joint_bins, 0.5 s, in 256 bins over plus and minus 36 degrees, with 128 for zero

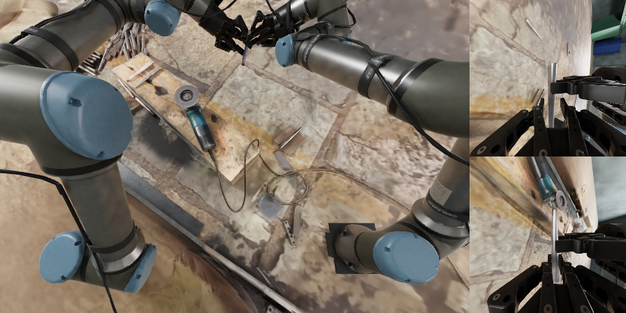R joints -65 -125 -82 -28 127 -133, 704 -57 342, 12 76 -64, 10 64 77, 17. L joints -100 -128 -67 -74 41 0, 669 -40 342, -11 -76 -64, -12 -63 77, 38. Camera 76 -5 873, 33 0 -94, 0 -100 0

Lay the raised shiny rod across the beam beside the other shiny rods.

128 128 128 128 128 128 1 128 128 128 128 128 128 112
